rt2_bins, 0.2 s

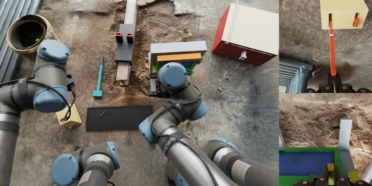R 448 -123 156, 37 2 -93, -10 99 -2, 11. L 256 393 261, -35 58 -74, -85 -52 0, 6. Camera 159 -57 831, 27 6 -96, 8 -100 -4

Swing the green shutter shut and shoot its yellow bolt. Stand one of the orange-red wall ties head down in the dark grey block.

0 128 129 128 128 128 128 255 128 128 128 128 128 128 254
